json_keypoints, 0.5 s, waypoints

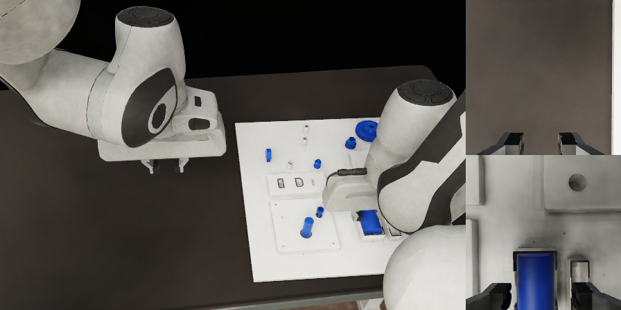R 324 -304 43, -1 -1 -100, -7 -100 1, 49. L 408 57 129, 0 0 -100, -6 -100 0, 27. Camera -98 27 708, 66 -11 -74, -14 -99 2
{"right": {"points": [325.1, -302.7, 162.9, 326.4, -269.7, 42.5, 321.7, -338.9, 43.4]}, "left": {"points": [408.5, 56.9, 248.8, 406.8, 33.3, 128.8, 409.5, 80.1, 128.7]}}

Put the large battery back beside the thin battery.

{"right": {"points": [322.8, -300.1, 157.3, 324.2, -265.4, 37.3, 320.5, -334.8, 37.3]}, "left": {"points": [409.9, 56.4, 248.9, 407.5, 32.6, 129.0, 410.2, 80.0, 128.9]}}
